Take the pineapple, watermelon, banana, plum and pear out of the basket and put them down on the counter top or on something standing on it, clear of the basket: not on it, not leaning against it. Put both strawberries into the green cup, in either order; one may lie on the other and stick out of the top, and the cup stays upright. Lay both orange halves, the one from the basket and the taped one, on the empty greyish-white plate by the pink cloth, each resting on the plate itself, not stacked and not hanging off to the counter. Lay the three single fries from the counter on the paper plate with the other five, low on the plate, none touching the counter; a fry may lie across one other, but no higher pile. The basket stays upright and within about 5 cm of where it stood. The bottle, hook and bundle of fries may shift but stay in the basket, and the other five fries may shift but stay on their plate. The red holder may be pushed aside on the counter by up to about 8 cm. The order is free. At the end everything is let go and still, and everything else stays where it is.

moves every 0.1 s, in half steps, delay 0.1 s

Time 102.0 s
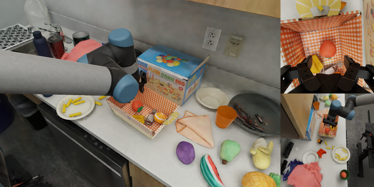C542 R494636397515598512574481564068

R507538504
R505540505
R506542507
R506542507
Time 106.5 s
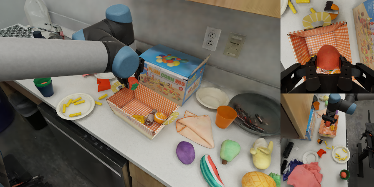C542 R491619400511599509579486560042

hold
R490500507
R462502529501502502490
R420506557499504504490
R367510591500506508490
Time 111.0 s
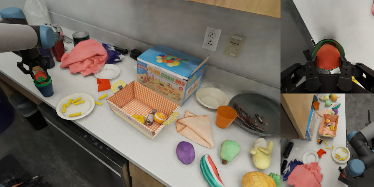C542 R378633430500600500587500549042

R501508502500500500528
R500484500500500500528
R500460500502500499528
R500442500502500499527
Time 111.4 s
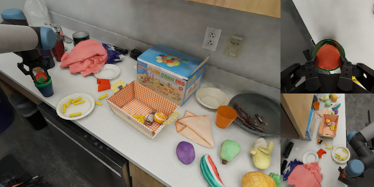C542 R378634430500600499587501550060

R501428502502500499512
R501438502
R501454502
R501470502
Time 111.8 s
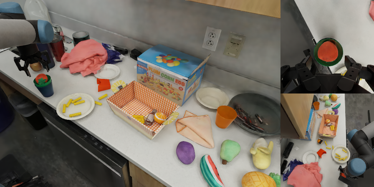C542 R378627430500600499587501550072

R501480502
R501486502
R501490502
R500494500
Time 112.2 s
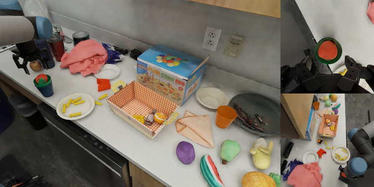C542 R378625430500600500587500550072

hold
hold
hold
hold
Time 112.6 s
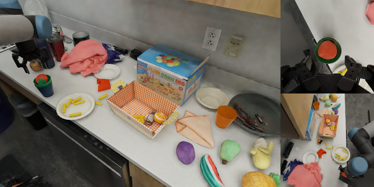C542 R379624430500600500587500549072

R500504500
R500504500
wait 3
R521506509498504501500
R576512529496510501500
R660524553494522500500
R758536570492534500500
R730532559492530502500
R799542552490538503500
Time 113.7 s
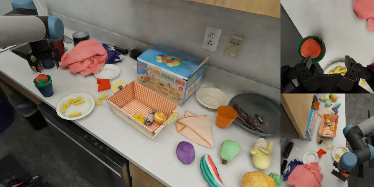C542 R398627437500600498591501541072

R731532532492528502500
R793542516491536505500
R726534508493528504500
R783544488493534504500
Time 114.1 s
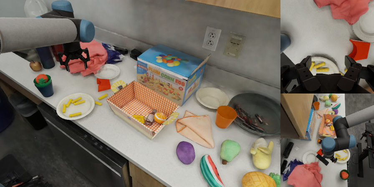C542 R429632441498600495596503528072

R716534486495526504500
R752542467493530504500
R753544453493530504500
R700534459495524504500
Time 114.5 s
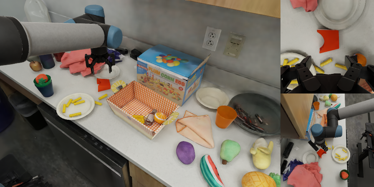C542 R458636439496600493599505516072

R665530460495520504500
R606518471497512503500
R564512482499508502500
R536506488
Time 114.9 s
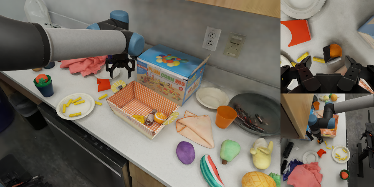C542 R476639435495600492599506509072

R519504495
R510502497
R506502498
hold
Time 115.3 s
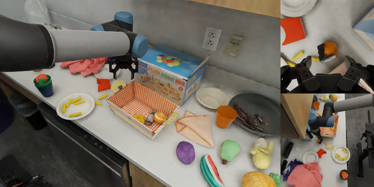C542 R479640434494600492599506508072

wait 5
R498508499
R499518498
R499528496
R499536496
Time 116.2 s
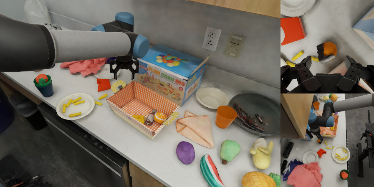C542 R479641434494599492599507508072

R498542494
R496544495
R496546495
R496546495
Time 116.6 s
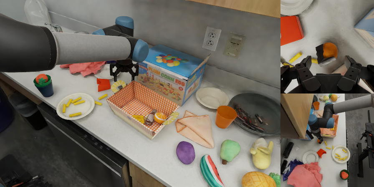C542 R478645433494599492599507508072

R497546497
R497544497
R499542496
R499540496
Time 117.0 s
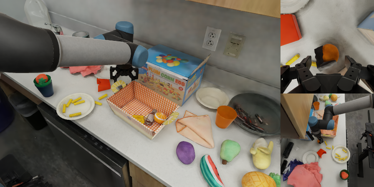C542 R478651433494599492599507508072

R499534496
R499530496
R499524496
R499518498
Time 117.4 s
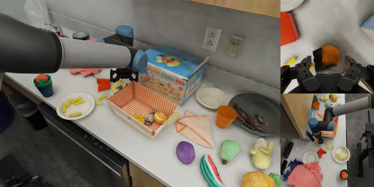C542 R478654432494599492599507508072

R499514498
R499510498
R499508498500500500460
R499506498500500500460
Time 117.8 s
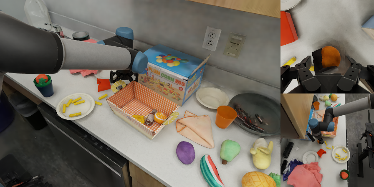C542 R478655432494599492599507508072

R500504500500500500460
hold
R500502500500500500460
R500502500500500500460
